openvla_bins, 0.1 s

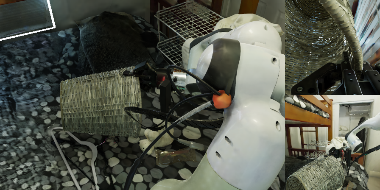R -56 -74 1019, -96 -13 23, -7 -72 -69, 11. Camera 990, -1 -75 -67

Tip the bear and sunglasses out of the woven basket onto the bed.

121 127 131 131 134 115 0
